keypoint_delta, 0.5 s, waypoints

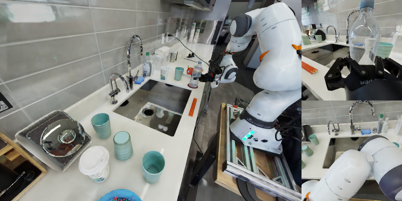R 380 416 908, -100 -1 -3, -3 1 100, 66. Camera 681, 3 60 80, 100 -5 0

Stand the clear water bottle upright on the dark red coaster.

R502508502498495538501494465
